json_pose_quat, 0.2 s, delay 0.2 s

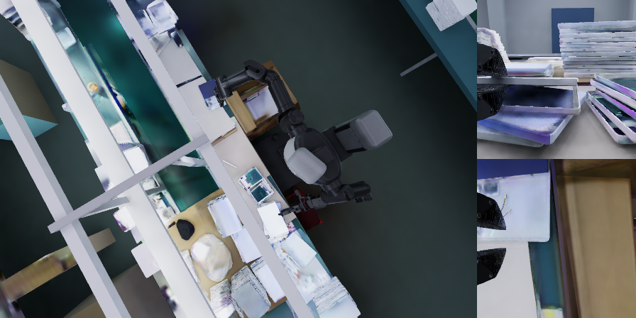R 235 -677 68, 14 -1 -99, 10 99 0, 23. L 284 302 64, 97 -11 -22, -22 2 -98, 10. Camera 383 -145 1529, -3 -5 -100, -86 52 0
{"right": {"position": [0.235, -0.677, 0.068], "rotation": [0.069, 0.052, 0.996, -0.003], "gripper": 0.023}, "left": {"position": [0.284, 0.302, 0.064], "rotation": [0.414, -0.520, 0.582, -0.468], "gripper": 0.010}}

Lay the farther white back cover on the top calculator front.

{"right": {"gripper": 0.024}, "left": {"position": [0.289, 0.302, 0.068], "rotation": [0.354, -0.563, 0.633, -0.397], "gripper": 0.029}}
